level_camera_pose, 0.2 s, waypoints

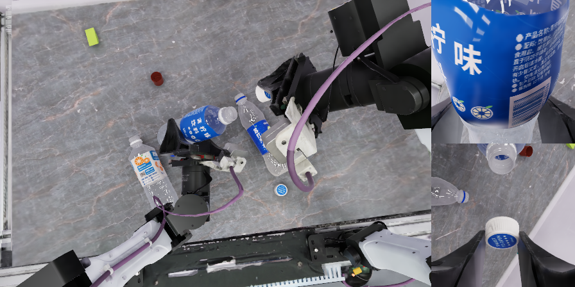R 85 439 164, -68 73 1, -63 -59 50, 29. L -65 576 139, 0 1 100, 71 70 -1, 62. Camera 726, 0 98 18, 100 0 0
R521610291432573501437441550029 L484644285500501600571570499062

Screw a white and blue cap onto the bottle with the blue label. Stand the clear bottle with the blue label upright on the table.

R516605290425567502439431540019 L484634292502487599566575509048
